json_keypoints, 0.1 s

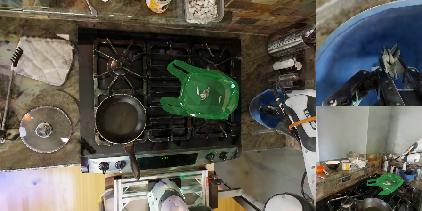R 410 -506 42, 0 0 -100, 41 91 0, 25. Camera 452 209 770, -1 -21 -98, 0 -98 21
{"arm": {"points": [410.1, -506.3, 161.8, 401.2, -526.7, 41.8, 419.4, -485.9, 41.8]}}

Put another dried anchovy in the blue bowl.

{"arm": {"points": [409.6, -504.2, 214.3, 400.3, -524.4, 94.3, 418.5, -483.5, 94.3]}}
